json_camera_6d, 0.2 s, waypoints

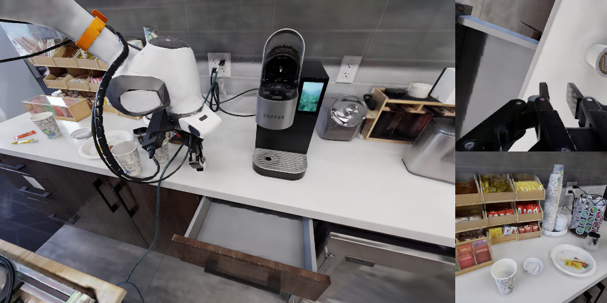R -87 40 578, 6 70 72, -9 -71 70, 26. Camera 495, -3 -79 -61
{"arm": {"position": [-0.087, 0.040, 0.578], "rotation": [-0.995, 0.101, -0.019, -0.085, -0.711, 0.698], "gripper": 0.026}}

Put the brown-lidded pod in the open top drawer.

{"arm": {"position": [-0.098, 0.018, 0.607], "rotation": [-0.997, 0.075, -0.038, -0.078, -0.673, 0.736], "gripper": 0.026}}
